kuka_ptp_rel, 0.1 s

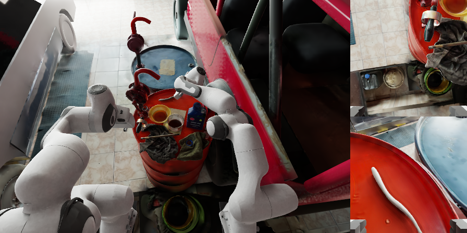R joints 11 69 13 -54 20 140 -24, 784 7 80, 19 48 -85, 94 -35 1, 77. L joints 1 -37 0 -159 0 121 45, 330 314 297, -1 0 -100, 1 -100 0, 78. Camera -144 34 1101, 57 -1 -82, 1 -100 2

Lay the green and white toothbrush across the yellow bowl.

R: PTP_REL {A1 0.23, A2 -0.18, A3 -0.75, A4 0.00, A5 -0.45, A6 -1.18, A7 -0.69}
R: GRIP(78.0)
